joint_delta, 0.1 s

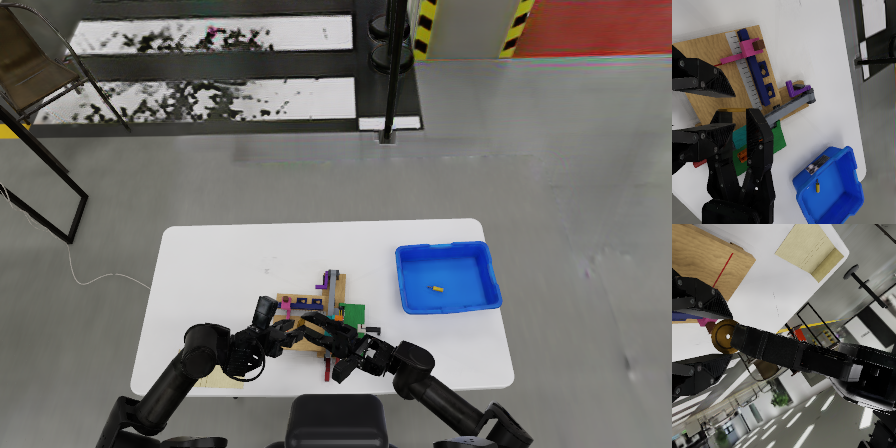R joints -15 -36 49 -105 26 -9 11, 386 91 162, 46 87 -20, 60 -14 79, 41. L joints -10 47 -12 -133 102 68 46, 369 113 180, 47 -42 -77, -46 -87 20, 31. Camera 55 -30 1339, 49 2 -87, 1 -100 -2

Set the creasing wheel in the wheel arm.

R500500500500500500500459 L504499503498489498489469
